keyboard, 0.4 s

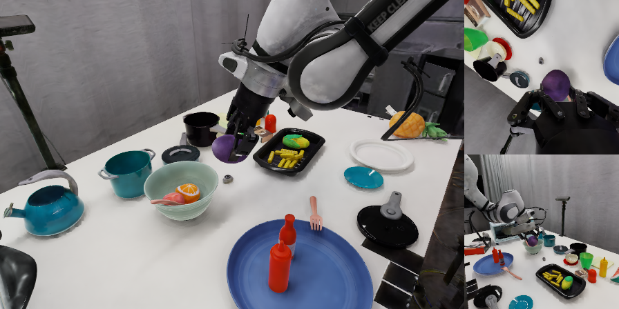R -12 340 563, -36 92 15, 17 22 -96, 61. Camera 487, -1 53 84, 100 3 0

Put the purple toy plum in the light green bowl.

> a45 f11 s7 i2 q3 j1 x40
